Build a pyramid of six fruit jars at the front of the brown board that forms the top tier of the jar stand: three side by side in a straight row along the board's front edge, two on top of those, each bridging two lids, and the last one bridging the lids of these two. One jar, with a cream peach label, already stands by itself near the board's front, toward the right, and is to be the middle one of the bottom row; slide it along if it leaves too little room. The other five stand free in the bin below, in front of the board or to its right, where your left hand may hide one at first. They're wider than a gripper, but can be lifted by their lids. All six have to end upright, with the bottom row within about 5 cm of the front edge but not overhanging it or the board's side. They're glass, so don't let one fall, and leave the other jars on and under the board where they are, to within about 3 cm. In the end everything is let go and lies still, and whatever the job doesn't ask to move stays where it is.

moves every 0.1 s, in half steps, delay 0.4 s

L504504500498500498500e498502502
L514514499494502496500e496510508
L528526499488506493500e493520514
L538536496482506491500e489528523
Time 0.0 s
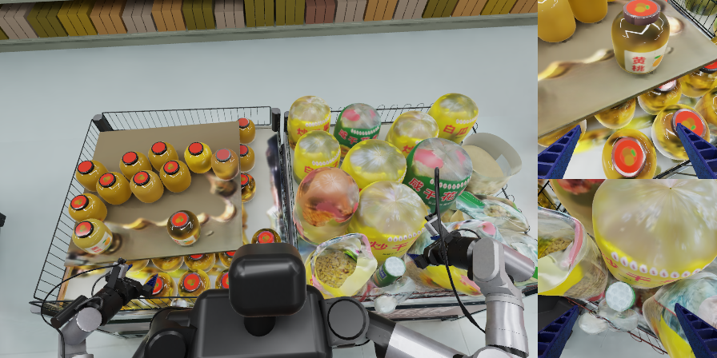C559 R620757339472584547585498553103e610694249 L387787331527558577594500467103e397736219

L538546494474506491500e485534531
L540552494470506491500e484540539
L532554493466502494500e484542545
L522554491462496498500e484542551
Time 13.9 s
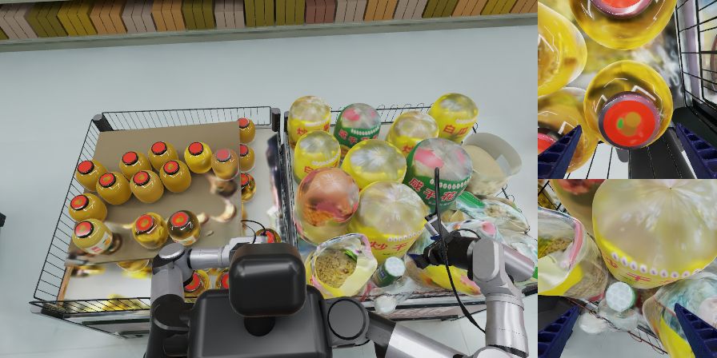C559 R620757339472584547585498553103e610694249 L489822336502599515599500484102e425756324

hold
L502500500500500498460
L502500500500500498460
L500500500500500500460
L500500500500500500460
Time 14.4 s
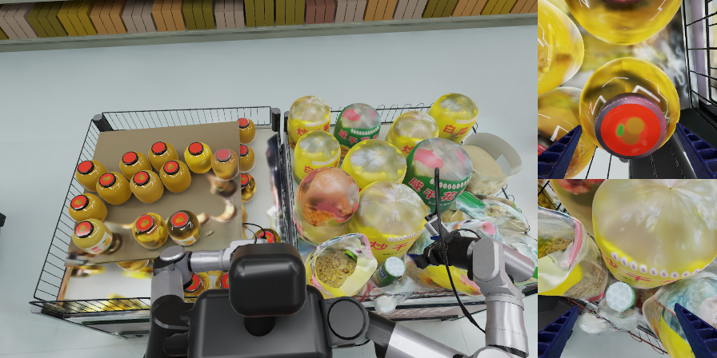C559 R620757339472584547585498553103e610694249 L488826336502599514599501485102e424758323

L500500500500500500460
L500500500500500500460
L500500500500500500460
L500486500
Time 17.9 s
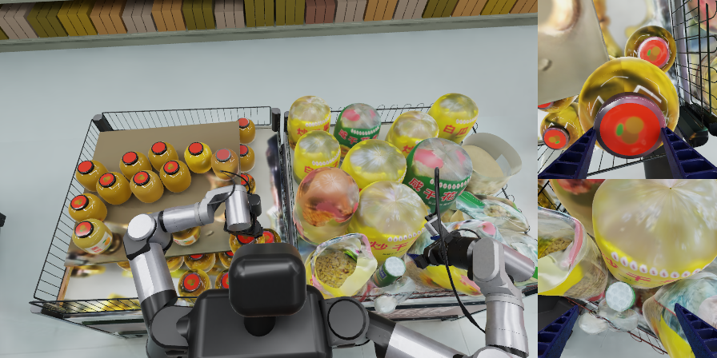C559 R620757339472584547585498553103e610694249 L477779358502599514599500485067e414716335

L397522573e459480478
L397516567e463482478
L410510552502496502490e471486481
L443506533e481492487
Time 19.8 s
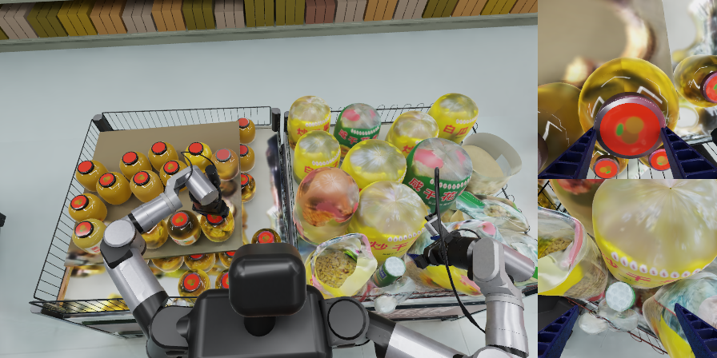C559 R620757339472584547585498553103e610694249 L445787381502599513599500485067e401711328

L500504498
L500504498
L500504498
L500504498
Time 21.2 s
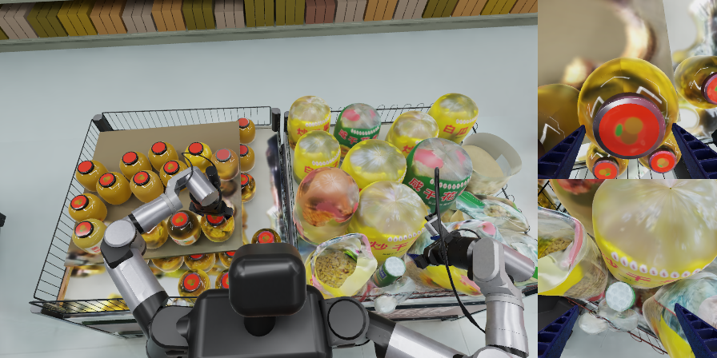C559 R620757339472584547585498553103e610694249 L445788381502599514599500485098e400711327

L508470448530504497500
L508470446530504497500
L510470446530504495500
L506484466516504497500
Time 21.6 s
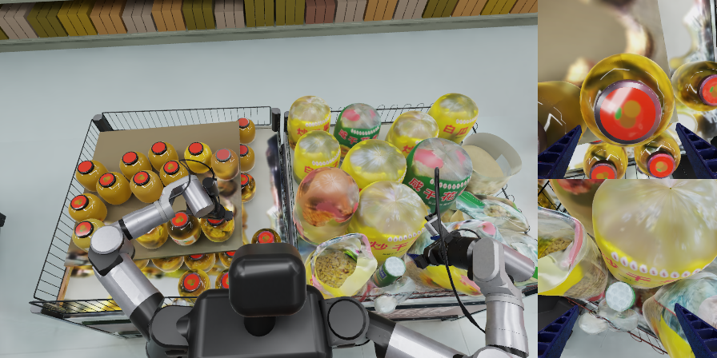C559 R620757339472584547585498553103e610694249 L445784378504596527599500486102e393708322

L503498484
hold
hold
hold
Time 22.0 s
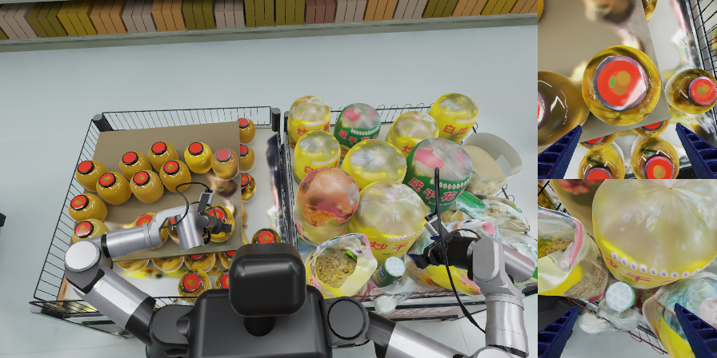C559 R620757339472584547585498553103e610694249 L446778368507588546599500485102e384704311

L486520493496496502500e496504494
L450576464490488502500e483512479
L410638418478480503500e468518457
L392670363468478503500e463520444
L400658330466480502500e465516440
L424622327466482500500e473510445
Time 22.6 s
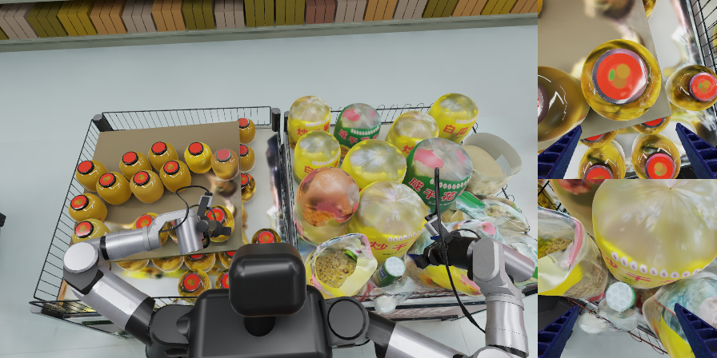C559 R620757339472584547585498553103e610694249 L444781366506589546599500487102e383704309

L456570378476488499500e484506465
L486526449490496498500e493502484
L498506490
hold
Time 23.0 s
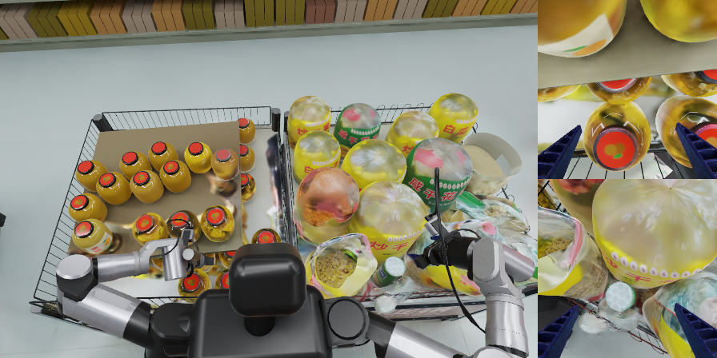C559 R620757339472584547585498553103e610694249 L424812339499596528600500502102e376708299

hold
hold
hold
L498516500e500512506
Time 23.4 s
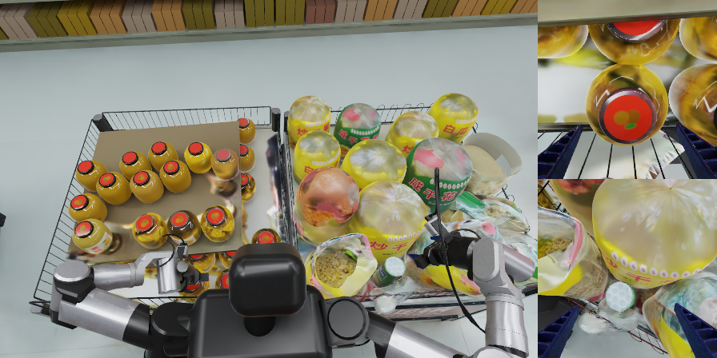C559 R620757339472584547585498553103e610694249 L421818328499598521600500505102e375709295

L500544500e503534514
L502552496e505540516
L502528496e502522508
L500506498
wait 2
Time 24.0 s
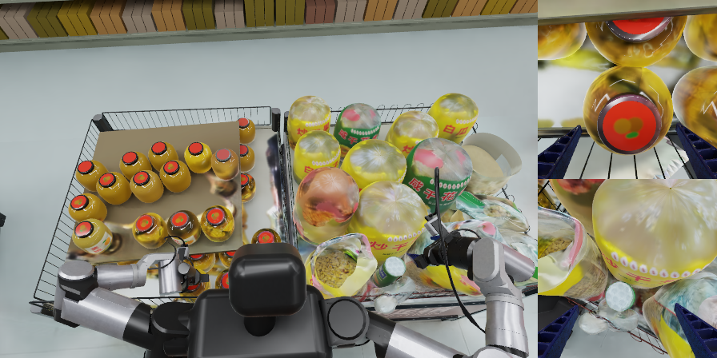C559 R620757339472584547585498553103e610694249 L420824329499598521600500505102e375712296

hold
L500500500500500500460
L500500500500500500460
L500500500500500500460
L502500500500500500460
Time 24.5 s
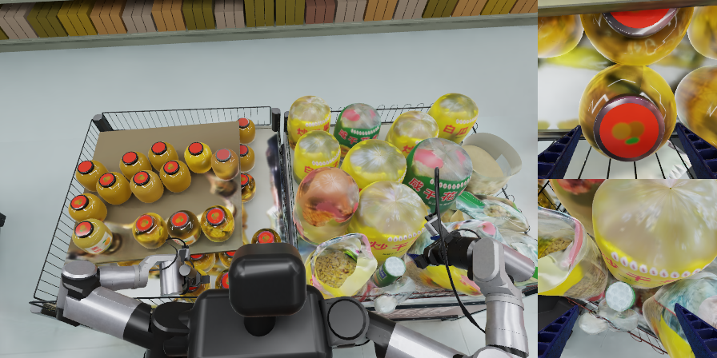C559 R620757339472584547585498553103e610694249 L420826328499598521600500506102e375714297

L502500500500500500460
L502500500500500500460
L502500500500500500460
L502486500
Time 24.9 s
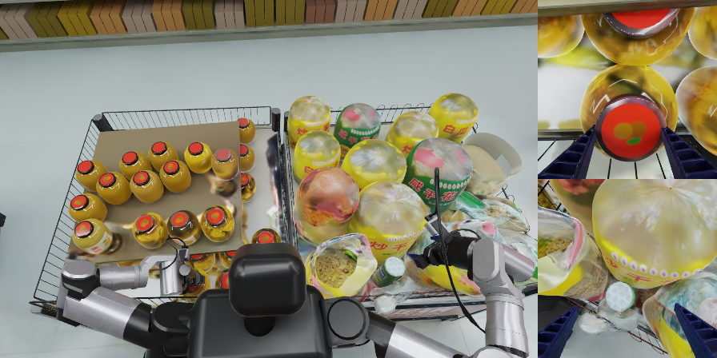C559 R620757339472584547585498553103e610694249 L420826328499598521600500506068e375714297

L502472500
L500442506
L499420512
L499400514
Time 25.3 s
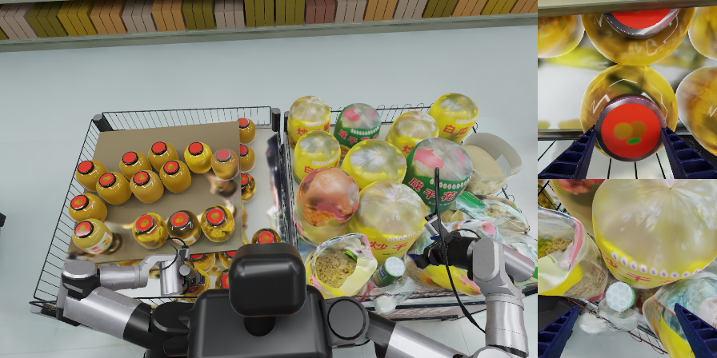C559 R620757339472584547585498553103e610694249 L420825328499598520600500506068e375713296

L497386516
L479384533506502502490
L462390546506502502490
L448394554506498502490
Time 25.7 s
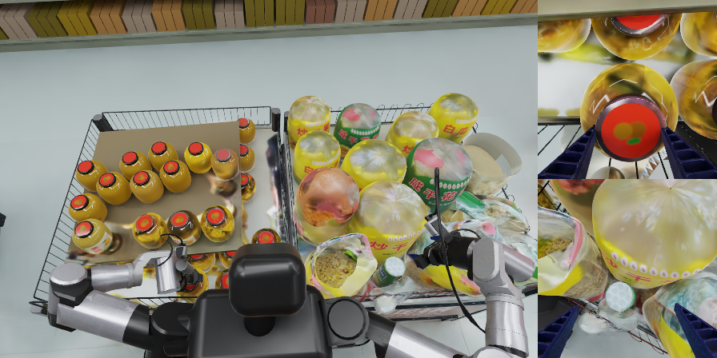C559 R620757339472584547585498553103e610694249 L420816327499598519600500506068e374707293

L447394556506498502490
L447394556506498502490
L447396556506498500490
L449396562506498500490
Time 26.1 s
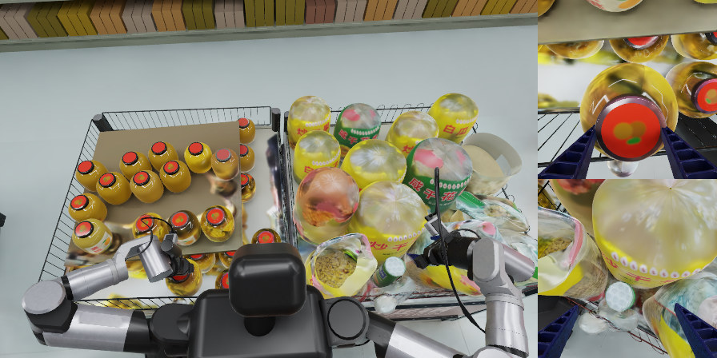C559 R620757339472584547585498553103e610694249 L415791330499598518600500505068e374694280

L451396566506496502490
L459400574506498500490
L466404580506498500490
L475422575506498500490
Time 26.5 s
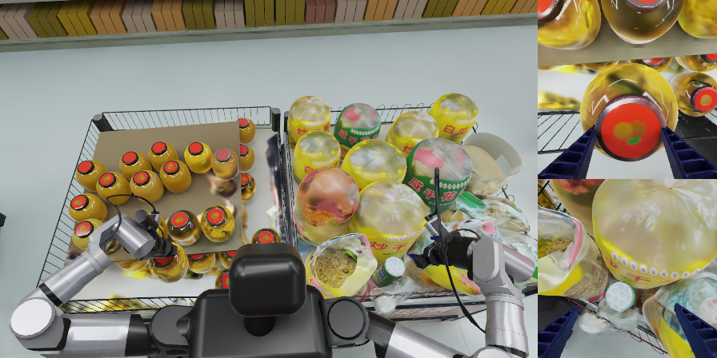C559 R620757339472584547585498553103e610694249 L406774338500598518600500504068e374690274

L485438567
L494464536
L497480514
L500490504
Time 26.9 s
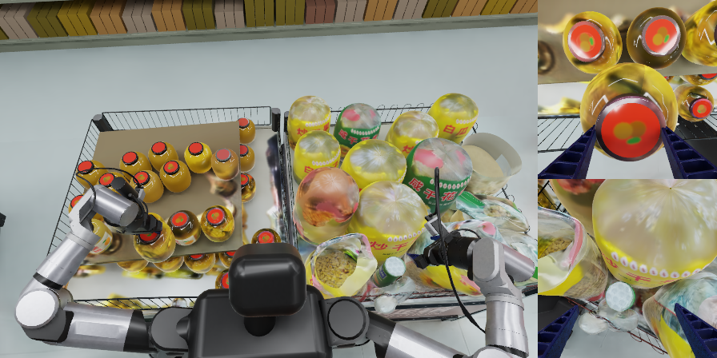C559 R620757339472584547585498553103e610694249 L397753353498598519600501505068e375690283

L500492504
L500490506
L500490506
L500492504
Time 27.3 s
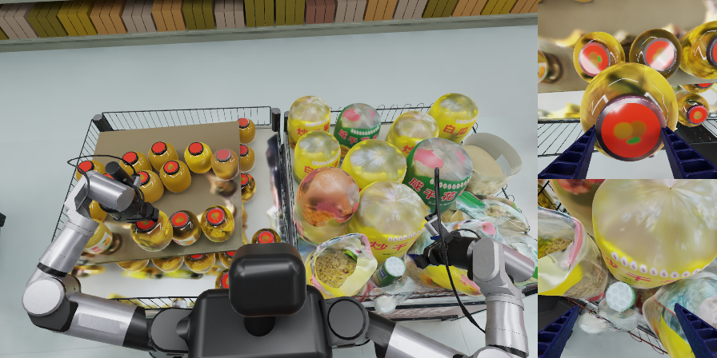C559 R620757339472584547585498553103e610694249 L396748359499598519600500505068e377691289

hold
hold
hold
hold
hold
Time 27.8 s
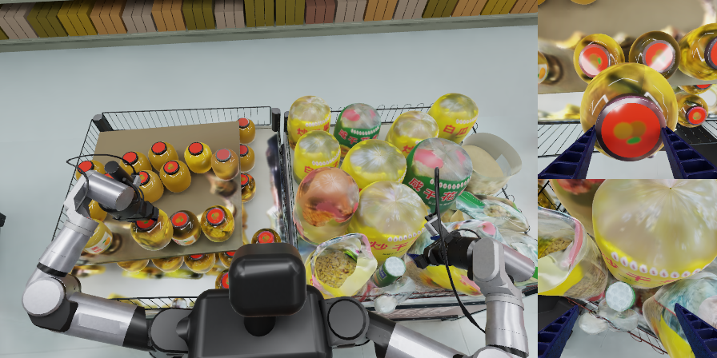C559 R620757339472584547585498553103e610694249 L396747359499598520600500505068e377691290

L497502512e502502508
L494508538e507508532
L495518566e515516557
L495526576e521524567
L495528566e521524559
L496524540e514518537
L499512516e507508516
L502504504
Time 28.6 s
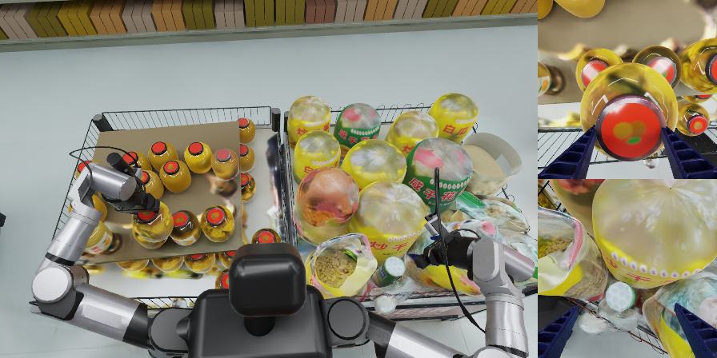C559 R620757339472584547585498553103e610694249 L395749369498598521600501505068e379692297

hold
hold
hold
hold
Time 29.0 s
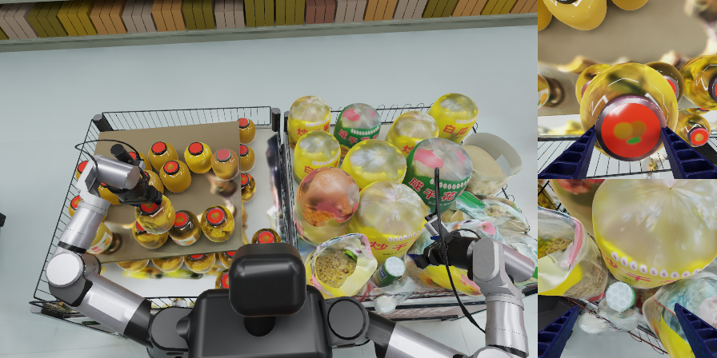C559 R620757339472584547585498553103e610694249 L394752377499598521600500506068e382696304

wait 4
L500504500
L500506500
L500508498
L498510498
L496508498
L496508498
L496508498
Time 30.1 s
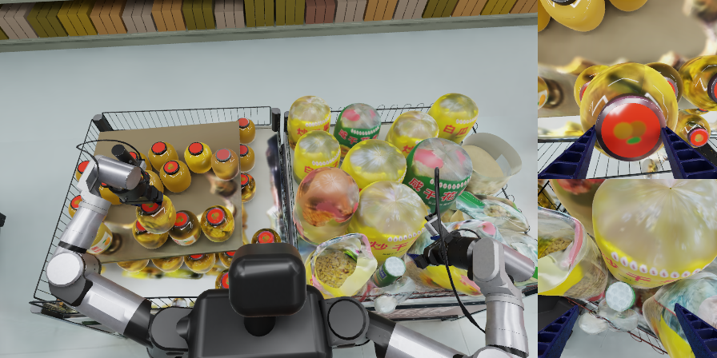C559 R620757339472584547585498553103e610694249 L394753377499598521600500505068e382696304

L496508498
L496506498
L496504498
L496504498
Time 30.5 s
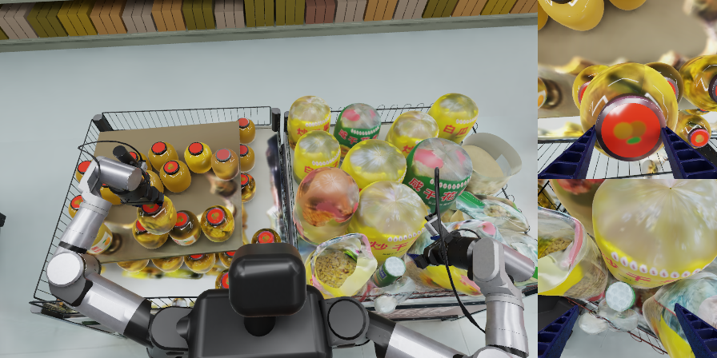C559 R620757339472584547585498553103e610694249 L395754377499598521600500505068e382696304

L496504498
L496502498
L496502498
L498502498
L498502498
L498502498
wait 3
L498502498500500500536
L498502498500500500536
L502502500500500500528
L504500500500500500508
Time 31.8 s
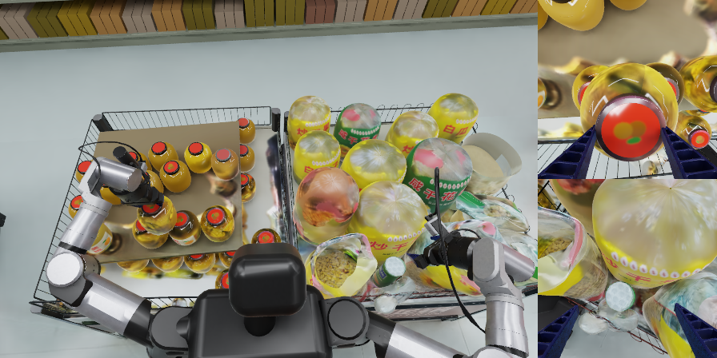C559 R620757339472584547585498553103e610694249 L394755377499598521600500505068e381696304

hold
hold
hold
L503484484512500499500
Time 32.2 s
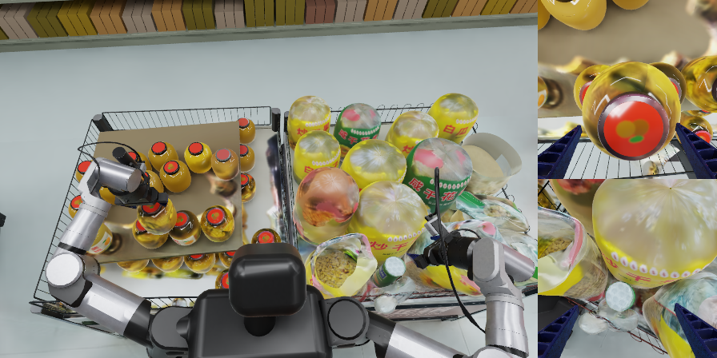C559 R620757339472584547585498553103e610694249 L394755377498598521600500506102e381696302

L504468466526500501500
L503456440530502503500
L510452421530502503500
L510448415530502503500
L510450413528502503500
L506472452516500503500
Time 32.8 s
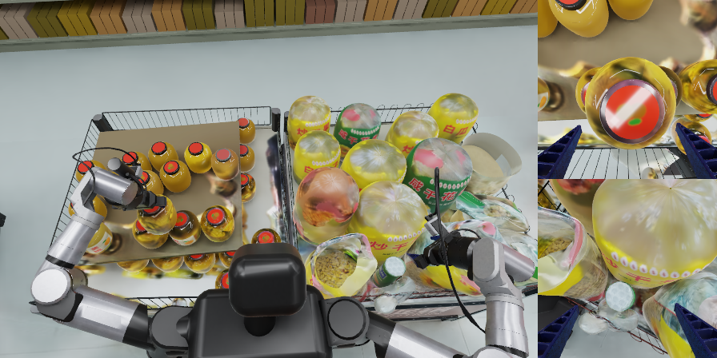C559 R620757339472584547585498553103e610694249 L394750372498594533600499506102e377693290

L503494486
hold
hold
hold
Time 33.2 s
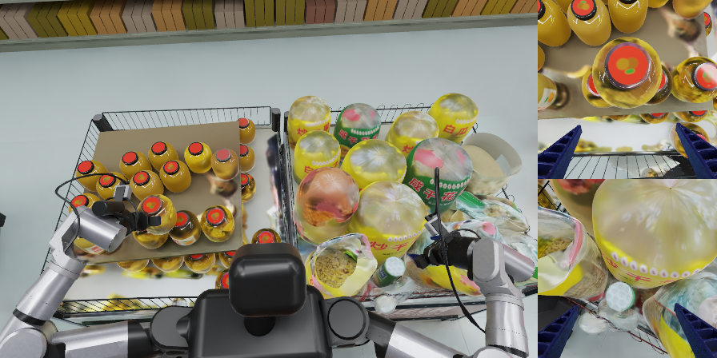C559 R620757339472584547585498553103e610694249 L396740356497585552600500506102e376686262

hold
L500504502e500500502
L506526504494500500500e497502518
L516556501486498503500e492506542
L524582499478496505500e491510562
L534602496474498505500e492518580
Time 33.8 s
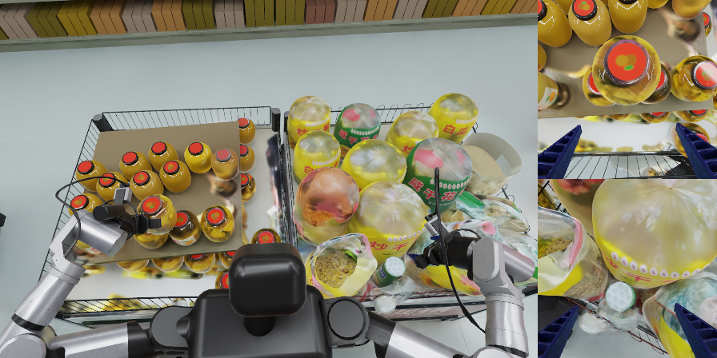C559 R620757339472584547585498553103e610694249 L396740355497585553600500506102e377686261

L542616492474500505500e494528590
L551626484474500507500e500538598
L561630477474500509500e507550604
L573634467476502507500e513566606
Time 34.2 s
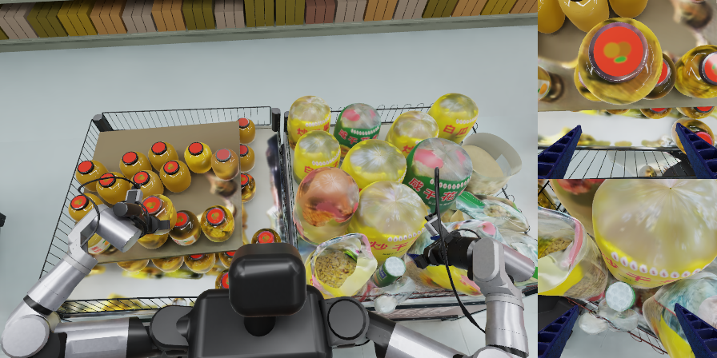C559 R620757339472584547585498553103e610694249 L400753356494590544600503508102e375688271

L582630458482504505500e520576597
L590624450484504503500e530584589
L599612441488504499500e538590580
L603598437492504494500e543592566
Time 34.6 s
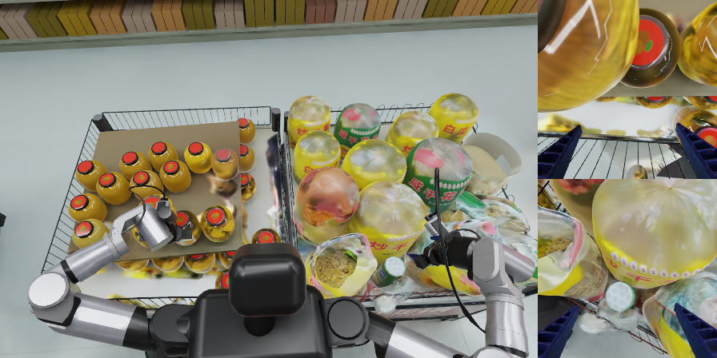C559 R620757339472584547585498553103e610694249 L412778354488595528599510508102e376697292

L603584433492504492500e546590552
L599570435494502490500e548584542
L591554440495500488500e543574528
L576538445498500490500e537560518
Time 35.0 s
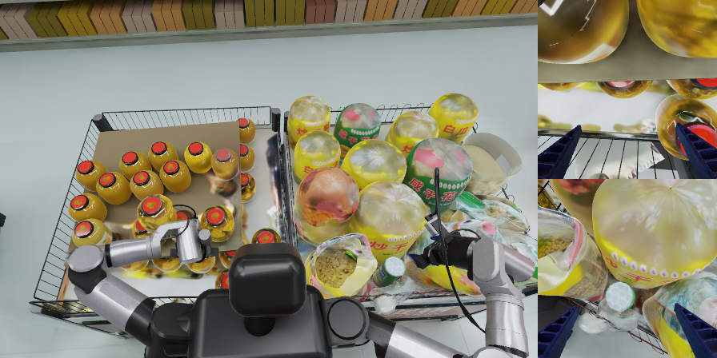C559 R620757339472584547585498553103e610694249 L432803345488597521599511506102e383714310

L556524457498500492500e529544511
L533514472e516526503
L510508490e506510500
L500504496
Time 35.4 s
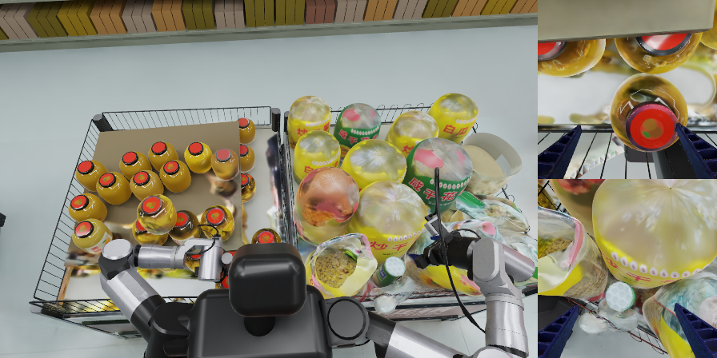C559 R620757339472584547585498553103e610694249 L452816333496598518600503506102e392730318

L498502498
hold
hold
hold
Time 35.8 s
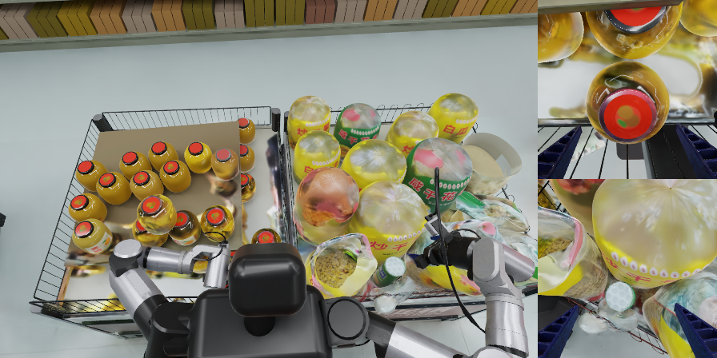C559 R620757339472584547585498553103e610694249 L458818329499598518600500506102e396736320

hold
hold
L500516498e498506496
L500546498e502520494
L500552496e504522492
L498528496e500510496
L500506500
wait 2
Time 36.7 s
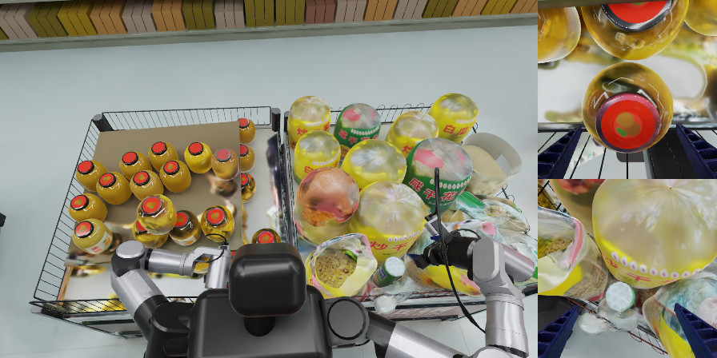C559 R620757339472584547585498553103e610694249 L458822329499598518600500506102e396738320

hold
L502500500500500498460
L502500500500500498460
L500500500500500500460
L500500500500500500460
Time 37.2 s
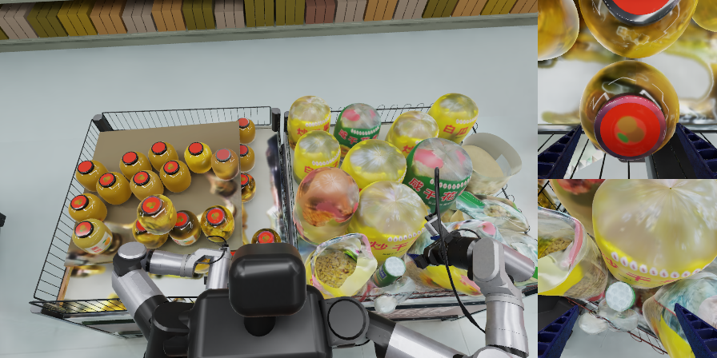C559 R620757339472584547585498553103e610694249 L458826328498599517600501506102e397739319

L500500500500500500460
L500500500500500500460
L500500500500500500460
L500486500
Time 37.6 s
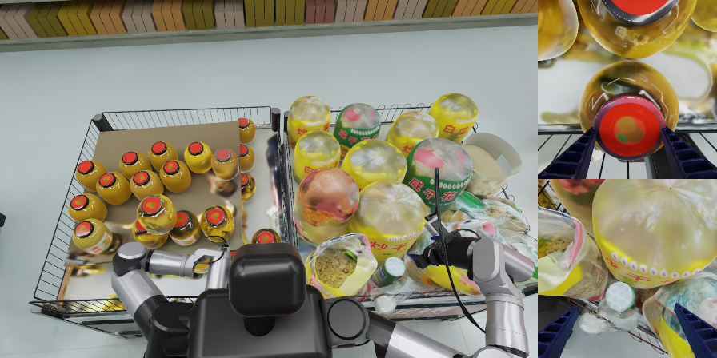C559 R620757339472584547585498553103e610694249 L458826329499599517600500506068e396739319

L500472500
L502442506
L507418512
L507404512
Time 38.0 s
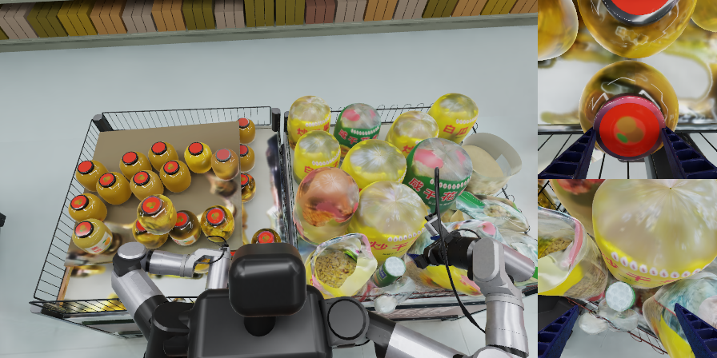C559 R620757339472584547585498553103e610694249 L458826328499599517600500506068e396739319

L505396512
L493396524506502498490
L486400537506502498490
L476402545506500500490
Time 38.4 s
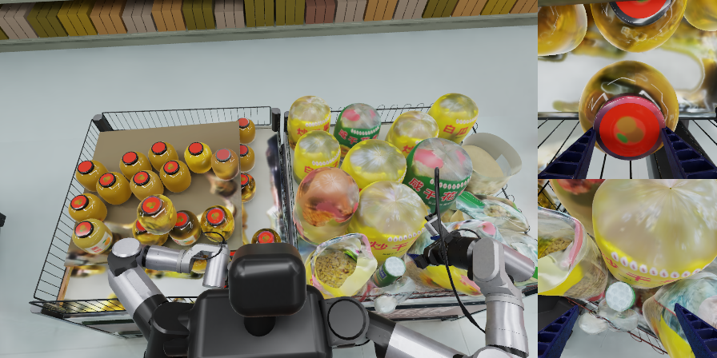C559 R620757339472584547585498553103e610694249 L457814327498599515600501506068e395732321

L474404549e475418477
L470406553506498498490e475422471
L472406551506498498490
L470408553506498498490
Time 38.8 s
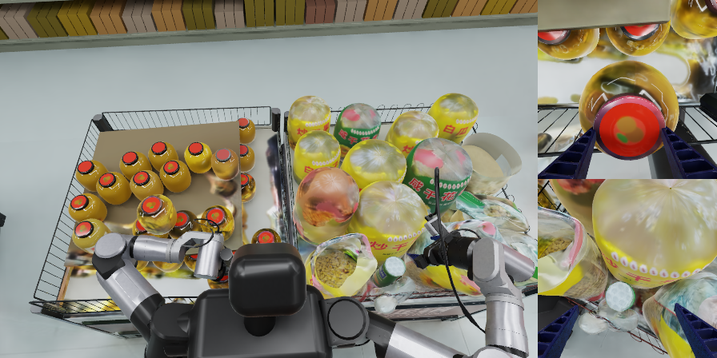C559 R620757339472584547585498553103e610694249 L455796329499599515600501505068e392721321

L468408553
L469410559
L471414563
L471418569e510462498
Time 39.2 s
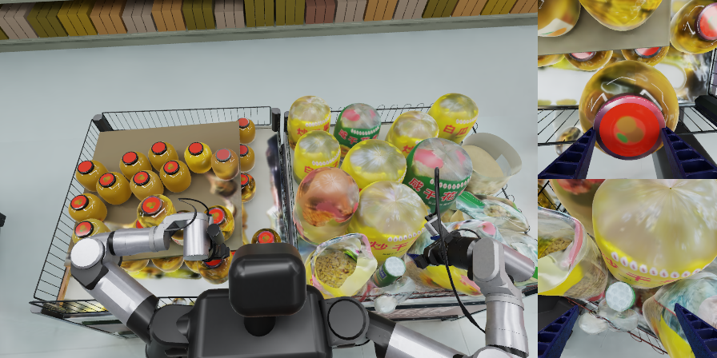C559 R620757339472584547585498553103e610694249 L448776338499599515600500504068e387705315

L471422573e516460501
L473436571
L479448563
L492470536
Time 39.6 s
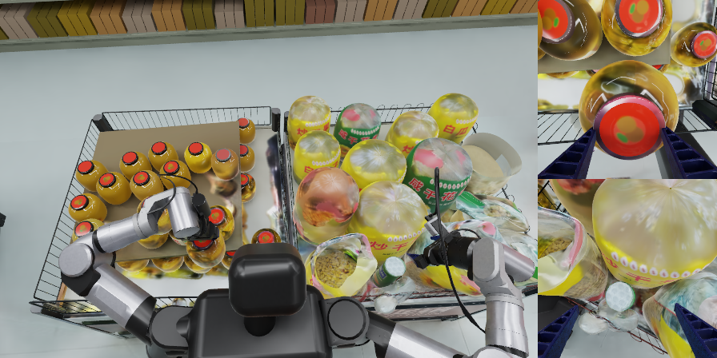C559 R620757339472584547585498553103e610694249 L441759349499599516600500504068e386699312

L501486514e506486500
L504492502e504488498
L500490506
L500490506
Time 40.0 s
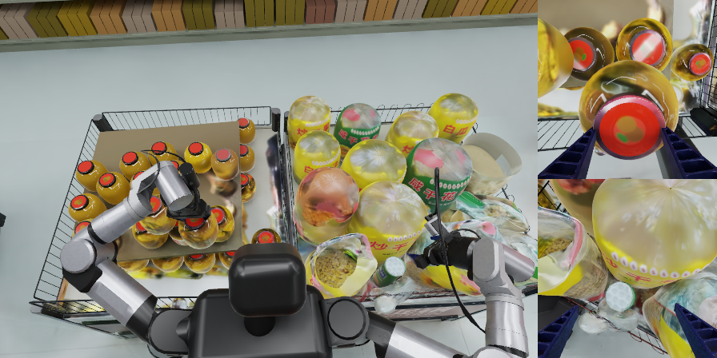C559 R620757339472584547585498553103e610694249 L436749361499599516600500504068e389694314

L500490504
L500494502
L502496502
hold
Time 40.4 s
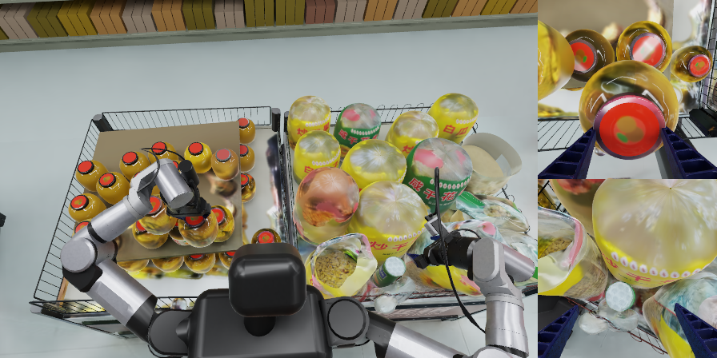C559 R620757339472584547585498553103e610694249 L436748362499599516600500505068e390693314

hold
hold
hold
L498502510e504500506
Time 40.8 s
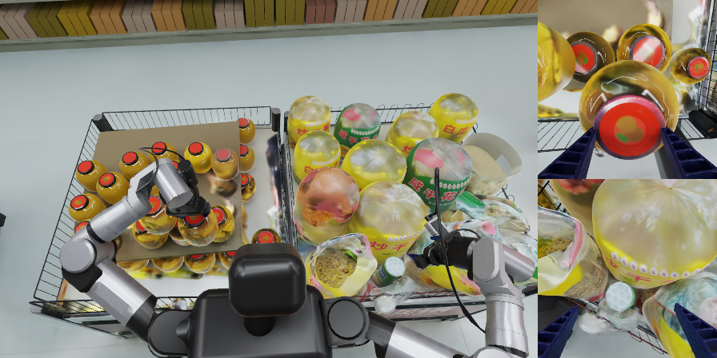C559 R620757339472584547585498553103e610694249 L436747362499598517600500505068e390693314

L492510536e511504514
L479520565498500498490e517506521
L467526578e521508525
L461526570500496502490e519508521
L470518545e513506513
L487508517e506502506
L498502504
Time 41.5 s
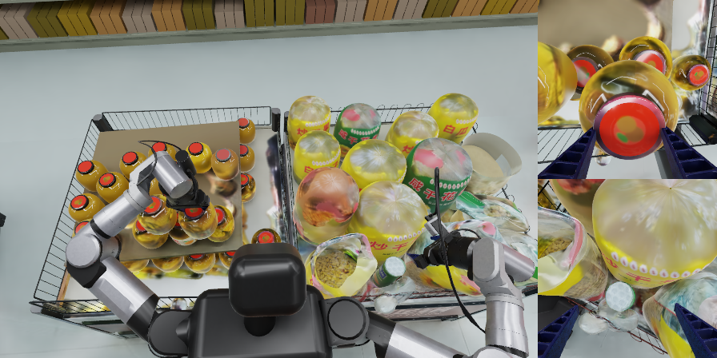C559 R620757339472584547585498553103e610694249 L434750372501599517600499504068e392694316

hold
hold
hold
hold
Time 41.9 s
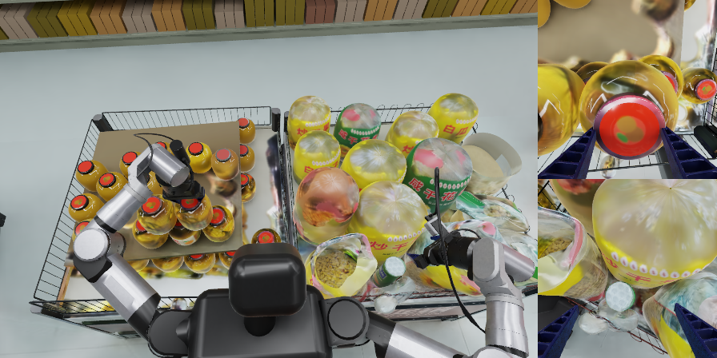C559 R620757339472584547585498553103e610694249 L429753380499599517600500506068e394695319

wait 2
L500504500
L500506500
L498508500
L496510498
L498510498
L498510498e500488494
L496510498e500486494
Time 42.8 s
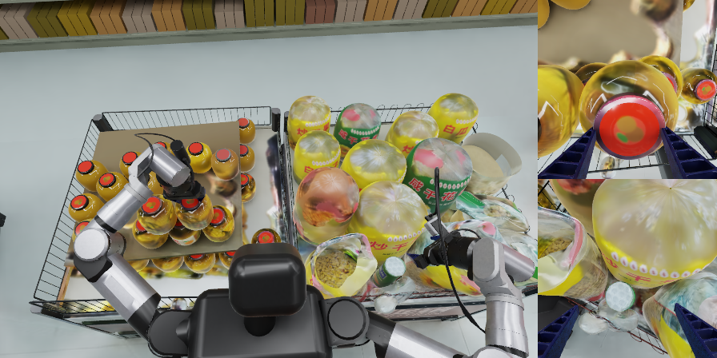C559 R620757339472584547585498553103e610694249 L429753380500598517600499505068e394695319

L496506498
L498504500
L498504498
L498504498
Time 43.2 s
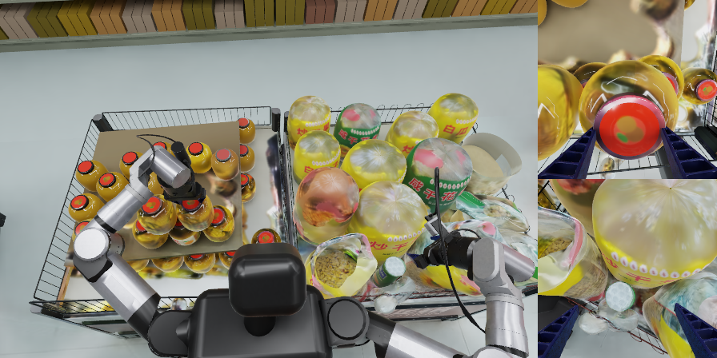C559 R620757339472584547585498553103e610694249 L429755380500599517600499505068e394694319

L498504498
L498504498
L498504498
L498504498
L498504498
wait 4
L498502500500500502536
L498502500500500502536
L500502498500500500529
L502500498500500500509
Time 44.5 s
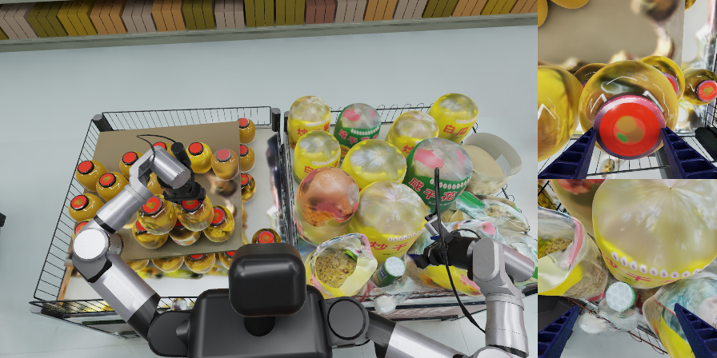C559 R620757339472584547585498553103e610694249 L429755380500598518600499505068e394693318

hold
hold
hold
L506474502510500500500
